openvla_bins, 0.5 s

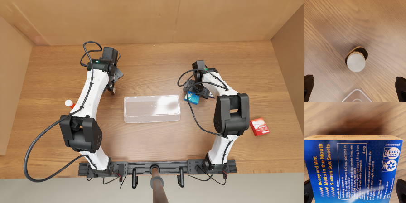R 245 -51 952, 4 26 96, 93 36 -13, 94. L -223 -98 831, -25 10 96, 68 -69 25, 95. Camera 912, 0 -32 -95

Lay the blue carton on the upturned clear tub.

128 127 131 130 128 127 252 128 128 128 128 128 128 253
